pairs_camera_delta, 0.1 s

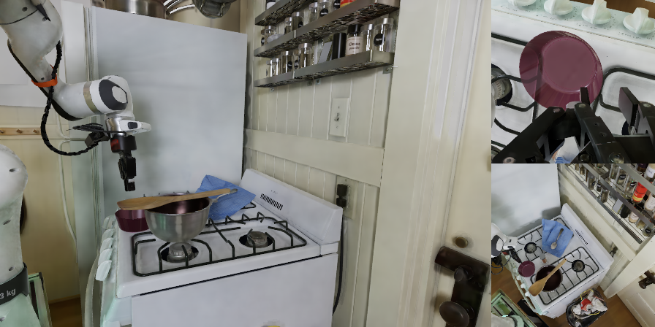R -368 76 865, 14 99 -1, -57 9 82, 34. Camera 340, 4 -99 -16

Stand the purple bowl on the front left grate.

position x=-5 y=+4 z=+10 rotation rx=-1.0 ry=+1.4 rz=+0.3
